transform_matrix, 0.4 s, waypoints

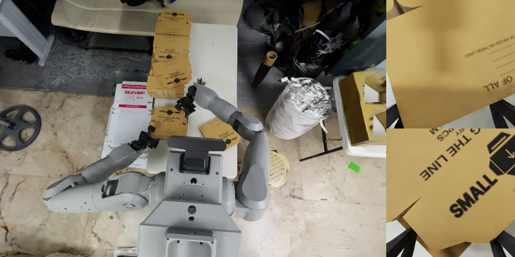R 545 99 77, -37 34 -86, 69 72 -2, 78. L 351 281 75, 53 -22 -82, -39 -92 -1, 84. Camera -5 6 1470, 30 1 -95, 8 -100 1
right matrix: -0.618 0.692 -0.373 0.545 0.605 0.721 0.338 0.099 0.503 -0.017 -0.864 0.077; gripper: 0.078
left matrix: 0.749 -0.392 0.534 0.351 -0.325 -0.920 -0.220 0.281 0.577 -0.008 -0.817 0.075; gripper: 0.084

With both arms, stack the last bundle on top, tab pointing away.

right matrix: -0.621 0.671 -0.406 0.524 0.559 0.742 0.370 0.125 0.549 0.003 -0.836 0.082; gripper: 0.077
left matrix: 0.705 -0.399 0.587 0.369 -0.304 -0.917 -0.257 0.267 0.640 0.003 -0.768 0.096; gripper: 0.079
